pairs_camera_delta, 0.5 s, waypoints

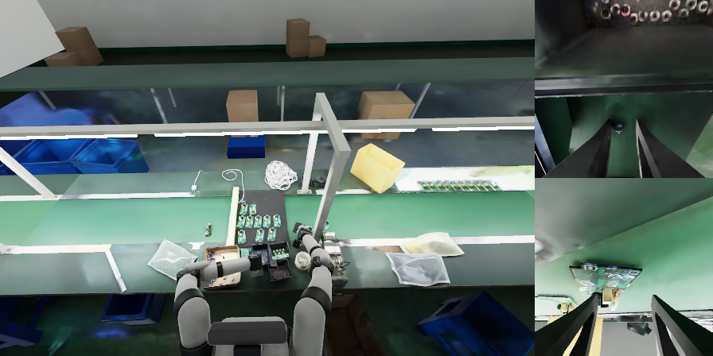R 234 326 1349, 30 16 94, -88 -33 34, 51. L -57 523 1169, 2 71 70, 13 70 -70, 24. Camera 1213, -1 -70 -71

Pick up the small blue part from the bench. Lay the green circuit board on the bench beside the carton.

R: position x=-9 y=-2 z=+0 rotation rx=+0.1 ry=-1.0 rz=-1.0 grip=-24 | L: position x=+1 y=-1 z=+2 rotation rx=+0.4 ry=+0.0 rz=-0.3 grip=-1
